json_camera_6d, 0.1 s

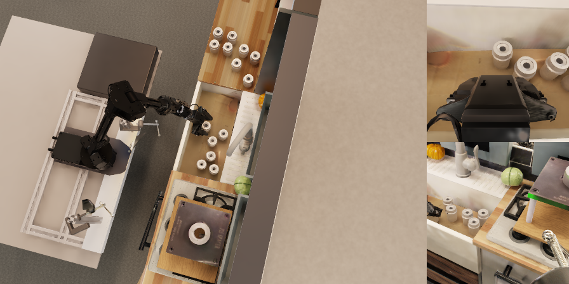R -25 -56 1323, 61 36 70, -27 93 -25, 47. Camera 1241, 0 -21 -98
{"arm": {"position": [-0.025, -0.056, 1.323], "rotation": [0.744, 0.036, -0.667, -0.267, 0.931, -0.248], "gripper": 0.047}}

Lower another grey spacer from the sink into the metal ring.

{"arm": {"position": [-0.025, -0.056, 1.323], "rotation": [0.744, 0.036, -0.667, -0.267, 0.931, -0.248], "gripper": 0.044}}
